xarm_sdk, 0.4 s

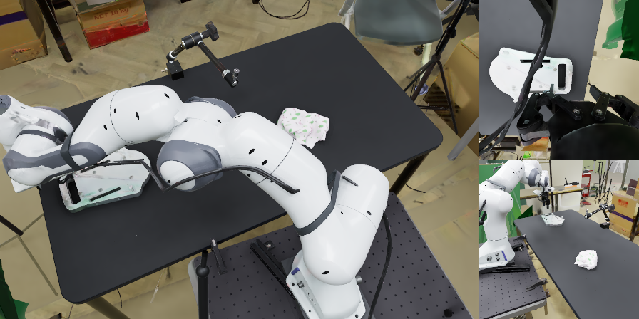R 475 619 97, 0 -1 -100, -11 99 -1, 84. Camera -218 303 1100, 50 -18 -85, -33 -94 0
arm.set_servo_cartesian([475.2, 619.1, 97.3, -179.6, 0.2, -173.9])
arm.set_gripper_position(850)

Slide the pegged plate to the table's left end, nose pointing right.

arm.set_servo_cartesian([476.4, 621.0, 95.8, -179.6, 0.4, -173.9])
